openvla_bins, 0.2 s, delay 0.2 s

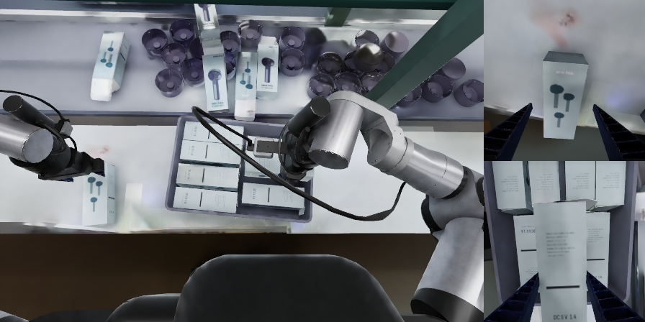R 102 5 736, -28 22 94, 10 -96 25, 61. L -430 43 777, -2 27 96, 98 -17 7, 86. Camera 884, 3 -25 -97

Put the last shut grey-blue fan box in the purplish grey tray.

128 128 128 128 128 128 142 126 128 129 129 127 130 213
